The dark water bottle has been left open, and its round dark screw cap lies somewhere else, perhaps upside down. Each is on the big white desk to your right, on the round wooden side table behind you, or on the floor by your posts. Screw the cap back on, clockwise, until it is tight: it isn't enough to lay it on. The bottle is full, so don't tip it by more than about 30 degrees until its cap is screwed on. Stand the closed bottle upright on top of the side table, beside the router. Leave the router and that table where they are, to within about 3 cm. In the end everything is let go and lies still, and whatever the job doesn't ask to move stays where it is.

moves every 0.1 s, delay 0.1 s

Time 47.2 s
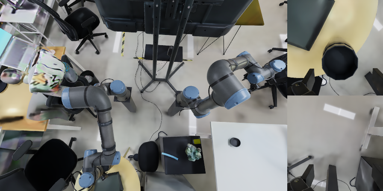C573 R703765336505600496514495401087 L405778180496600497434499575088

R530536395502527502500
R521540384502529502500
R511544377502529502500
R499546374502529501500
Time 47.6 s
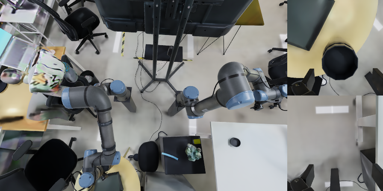C573 R712779296502600497479497402087 L405778180496600497434499575088

R486546376502528501500
R475545381502527501500
R468543392501525501500
R464539406501522501500
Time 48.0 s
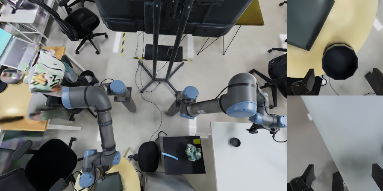C573 R703797249500600499445499416087 L405778180496600497434499575088

R464533424501518500500
R470525443501513500500
R480516466501508500500
R491507485501504500500
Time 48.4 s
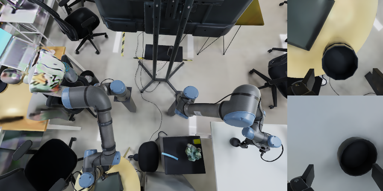C573 R693805230500600500433500426087 L405778180496600497434499575088

R498502497
hold
hold
hold
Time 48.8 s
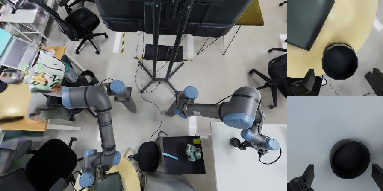C573 R693806229500600501432501426087 L405778180496600497434499575088

R497502497503500497500
R494504494506500494500
R490506491509500491500
R489508491509500491500
R492506494506500494500
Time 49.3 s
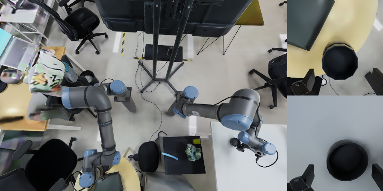C573 R691807227509599509433513427087 L405778180496600497434499575088

R496510498504500497500
R499513501502499499500
R499512501
R500511501
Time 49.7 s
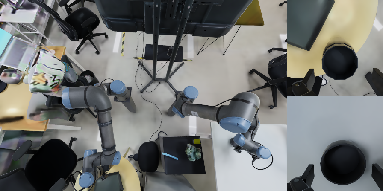C573 R690811226512598513434518427087 L405778180496600497434499575088

R500513502
R500512502
R500510502
R500510502
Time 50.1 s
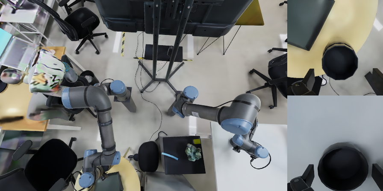C573 R690815226512598513434518427087 L405778180496600497434499575088

R501512503
R500510503
R500506502
R499503501
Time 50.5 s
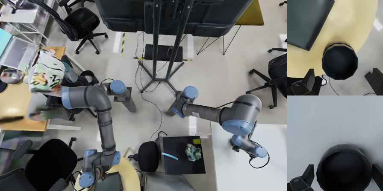C573 R691817227512598513434518427087 L405778180496600497434499575088

R499501501500501500467
R499500500500500500467
R499500500500500500469
R499500500500500500475
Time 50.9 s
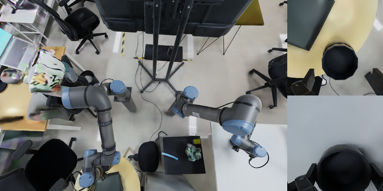C573 R691818227512598513434518427080 L405778180496600497434499575088

R499500501500500500475
R499500500500500500475
hold
hold
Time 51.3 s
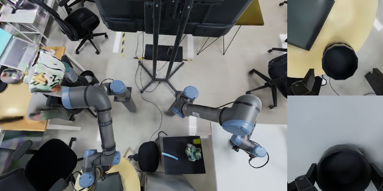C573 R690817227512598513434518427080 L405778180496600497434499575088

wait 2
R500496500
R500492500
R500487500
R501484500
R501483499
R501483499
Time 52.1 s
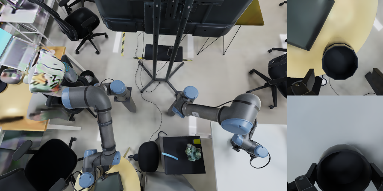C573 R690813227512598513434518427080 L405778180496600497434499575088

R501484499
R501484499
R501489499
R501494499
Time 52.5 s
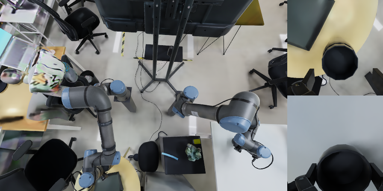C573 R690808227512598513434518427080 L405778180496600497434499575088

R501498500
hold
hold
hold
hold
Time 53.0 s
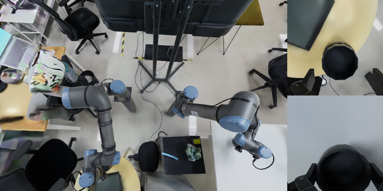C573 R690808227513598513434518427080 L405778180496600497434499575088

R497500493499501499490
R488500473497502497490
R473499443493505493490
R452500414489508491490
R430498392484510489490
R403496380480512490490
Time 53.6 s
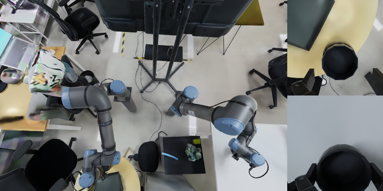C573 R676807200524597499430516431080 L405778180496600497434499575088

R430496421486508494490
R412495422484510496490
R386490418480511498490
R394492426482511498490
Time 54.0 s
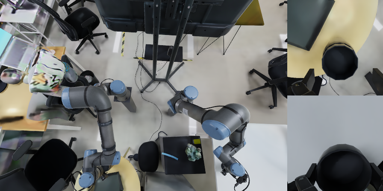C573 R642803166529592473422507438080 L405778180496600497434499575088

R384489439482511500490
R365486446480513502490
R376487453483511503490
R378487470484511505490
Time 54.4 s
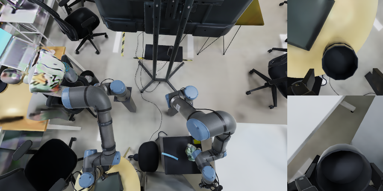C573 R596798145521582447413491451080 L405778180496600497434499575088

R370484481484512507490
R382486484485512506490
R397488497488510507490
R405488504489509507490
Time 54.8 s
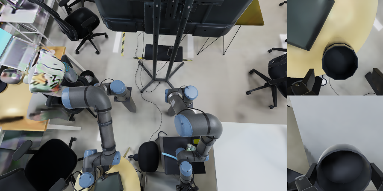C573 R561792140509574433409478463080 L405778180496600497434499575088

R388486508488511509490
R432492509493507506490
R470499506497504503490
R492502503
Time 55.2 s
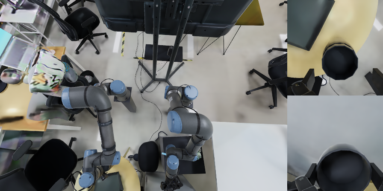C573 R531788142496565424409467476080 L405778180496600497434499575088

R499503501
R500503501
R500503501
R500503501
hold
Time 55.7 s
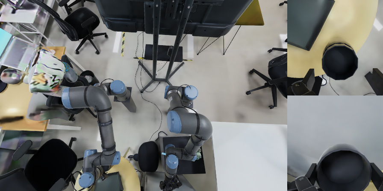C573 R531788142496565424409467477080 L405778180496600497434499575088

hold
hold
R497499499
R489495497498501501490
R477490493494503502490
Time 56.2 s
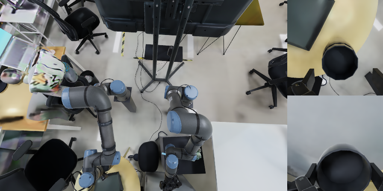C573 R530788142495565424409467477080 L405778180496600497434499575088

R465483490490505504490
R452478489486508505490
R441472492484509506490
R430468496481511507490
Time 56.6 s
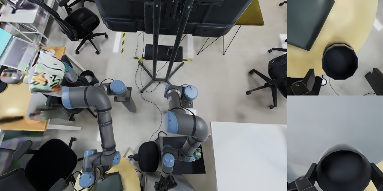C573 R514781139485552416409459491080 L405778180496600497434499575088

R422464502480512509490
R416461510478515510490
R411459520477516511490
R409458532475517512490
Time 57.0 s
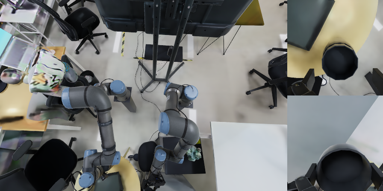C573 R481765143463522410417449522080 L405778180496600497434499575088

R409459544475517513490
R412460557474518514490
R416463568475519514490
R422467579475520515490
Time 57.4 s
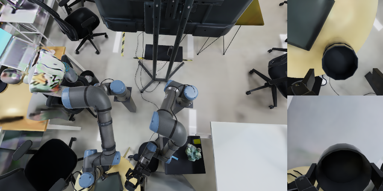C573 R453753160445490417432449552080 L405778180496600497434499575088

R431472588476520515490
R440477595476519516490
R450483599477519515490
R460489600478518515490
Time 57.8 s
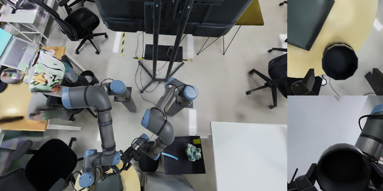C573 R431744193432456441457458580080 L405778180496600497434499575088

R470495599480517514490
R478500595481515514490
R485504588483514512490
R490506578485513511490
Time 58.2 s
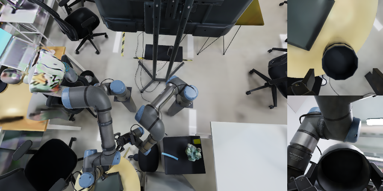C573 R422743228433433469481475595080 L405778180496600497434499575088

R495508567488511509490
R498508554490509508490
R500507540493506506490
R499504524496504504490
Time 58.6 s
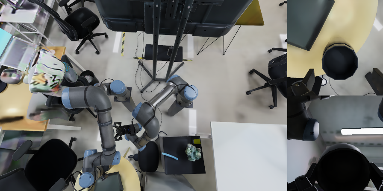C573 R421746249438423486494487599080 L405778180496600497434499575088

R499502511
R500500503
hold
hold
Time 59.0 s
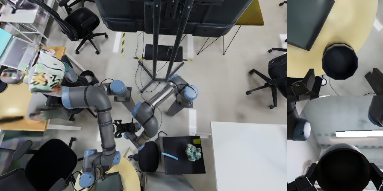C573 R421746252439422488496488599080 L405778180497600497433500575088

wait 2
L500499502500499499500
L499496509501497497500
L499491520503493495500
L497485531505489493500
L498480541505485491500
L498476548505483488500
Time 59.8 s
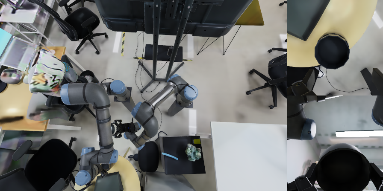C573 R421746252439422488496488599080 L404774189504600502425502566088

L501472555504481486500
L502469559504480484500
L505467563502480482500
L507466564500480480500
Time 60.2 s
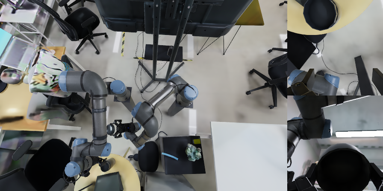C573 R421746252439422488496488599080 L405763209522597510413515547088

L510465564498481480500
L512465562496481480500
L514466558495483481500
L515469553493485481500
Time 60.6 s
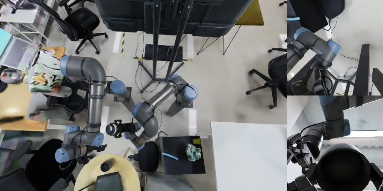C573 R421746252439422488496488599080 L409751232542589514411538524088

L514472547493488483500
L513475540492490485500
L511479532493492488500
L509484524494494491500
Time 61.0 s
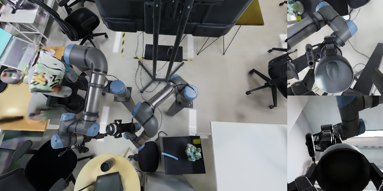C573 R421746252439422488496488599080 L414741247557581513418557508088

L505491515497497494500
L502496507499499497500
hold
hold
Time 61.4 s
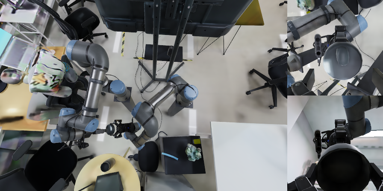C573 R421746252439422488496488599080 L416739251561578512421561504088

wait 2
L503504500
L505509500
L508512500
L507511500
L507509500
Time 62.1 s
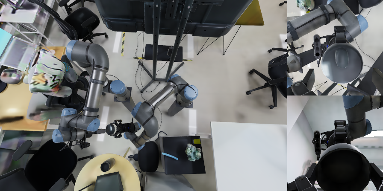C573 R421746252439422488496488599080 L418742251561578512421561504088

L506508500
L506508501
L506507501
L505506501
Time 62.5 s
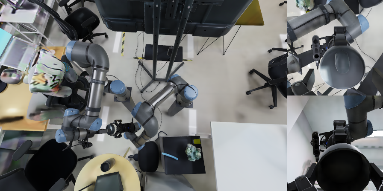C573 R421746252439422488496488599080 L420745251561578512421561504088

L505505501
L504505501
L504505501
L504504500
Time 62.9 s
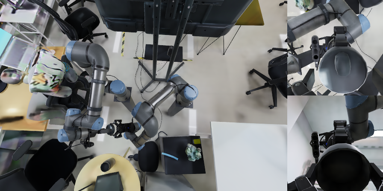C573 R421746252439422488496488599080 L421747251561578512421561504088

L504504500
L503503500
L502503501
L502503501
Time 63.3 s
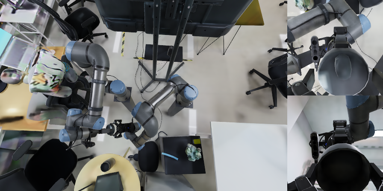C573 R421746252439422488496488599080 L422748251561578512421561504088

L503503501
L503503500
L503502500
L502502500
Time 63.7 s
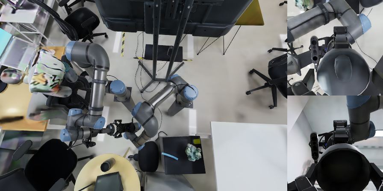C573 R421746252439422488496488599080 L423749251561578512421561504088

L502502501
L502502500
L502502500
L502502500
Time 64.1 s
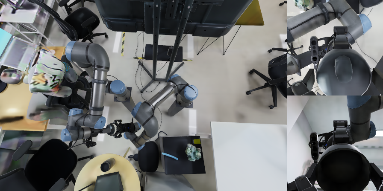C573 R421746252439422488496488599080 L423750251561578512421561504088

L502503501
L502503501
L502503500
L502502500
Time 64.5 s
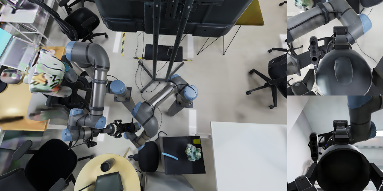C573 R421746252439422488496488599080 L424751252561578512421561504088

hold
hold
L500500500500500500468
L500500500500500500468
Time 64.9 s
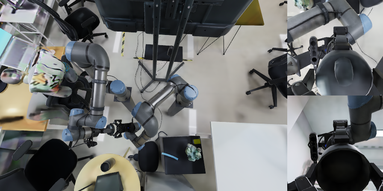C573 R421746252439422488496488599080 L424751252561578512421561504087

L500500500500500500468
L500500500500500500475
L500500500500500500476
L500500500500500500476
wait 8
R500500500500500500514
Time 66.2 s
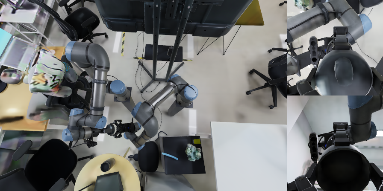C573 R421746252439422488496488599080 L424751252561578512421561504080

R500500500500500500508
R500500500500500500508
hold
hold
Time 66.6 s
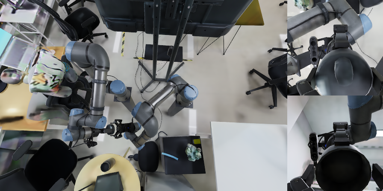C573 R421746252439422488496488599087 L424751252561578512421561504080

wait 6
R502503500
R505507501
R507510501
R508512501
R506510501
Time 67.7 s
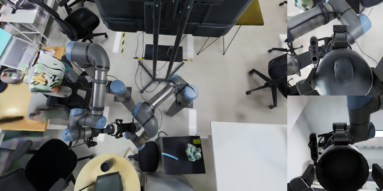C573 R422748252439422488496488599087 L424751252561578512421561504080

R506510501
R505509501
R506509500
R505508500
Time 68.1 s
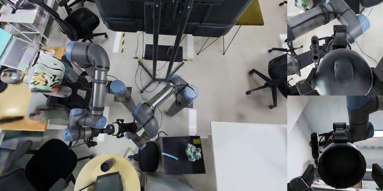C573 R424750253439422488496488599087 L424751252561578512421561504080

R504508500
R504507501
R504507501
R504507500
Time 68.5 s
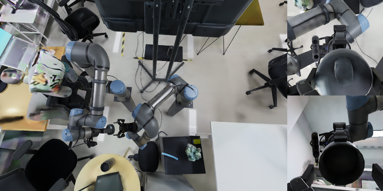C573 R426752253439422488496488599087 L424751252561578512421561504080

R503506500
R503506500
R502505500
R502505500
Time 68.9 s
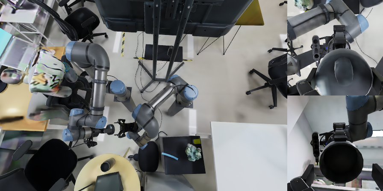C573 R426753253439422488496488599087 L424751252561578512421561504080

R502505500
R503505500
R503505500
R502505500
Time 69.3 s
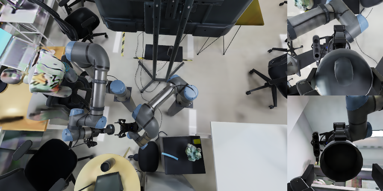C573 R427754253439422488496488599087 L424751252561578512421561504080

R502505500
R502505500
R503504500
R502505500
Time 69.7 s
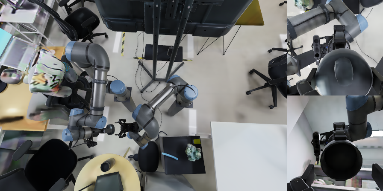C573 R428754253439422488496488599087 L424751252561578512421561504080

R502505500
R502505500
R502503500
R501503500
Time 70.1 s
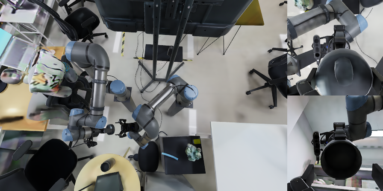C573 R428755253439422488496488599087 L424751252561578512421561504080

R501503500
R500503500
R500503500
hold
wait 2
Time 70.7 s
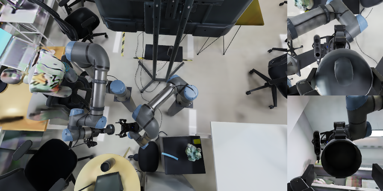C573 R428756253439422488496488599087 L424751252561578512421561504080

hold
R498505493503497499500
R491521475510490495500
R483547453519481488500
R479575439525473480500
R482593440525471475500
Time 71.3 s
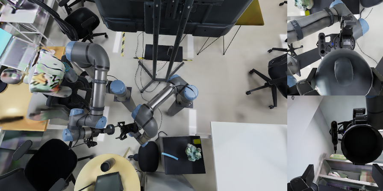C573 R423770239435435462475471592087 L424751252561578512421561504080

R489594452520473474500
R495570471513482480500
R499535487505491490500
R500509497501498497500
